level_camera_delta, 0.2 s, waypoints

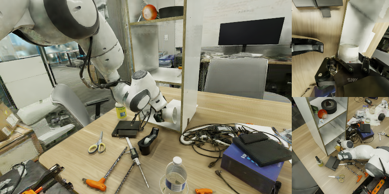R 74 453 725, 32 87 38, 32 -48 82, 72. Camera 563, -3 41 91, 100 7 0

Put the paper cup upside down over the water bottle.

R484471455480485513499
